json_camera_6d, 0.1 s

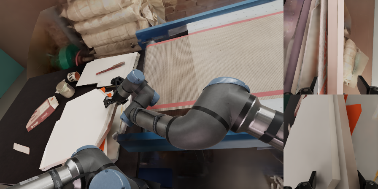R -186 70 1014, -53 51 68, 79 1 61, 65. L -310 372 864, -18 -68 71, -52 -54 -66, 66. Camera 899, -35 -59 -73
{"right": {"position": [-0.186, 0.070, 1.014], "rotation": [-0.303, -0.859, 0.412, 0.794, 0.012, 0.608], "gripper": 0.065}, "left": {"position": [-0.310, 0.372, 0.864], "rotation": [-0.834, 0.489, 0.257, -0.521, -0.542, -0.659], "gripper": 0.066}}

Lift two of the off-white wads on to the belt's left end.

{"right": {"position": [-0.186, 0.070, 1.014], "rotation": [-0.303, -0.859, 0.413, 0.794, 0.012, 0.608], "gripper": 0.026}, "left": {"position": [-0.311, 0.371, 0.854], "rotation": [-0.835, 0.487, 0.255, -0.519, -0.545, -0.659], "gripper": 0.067}}
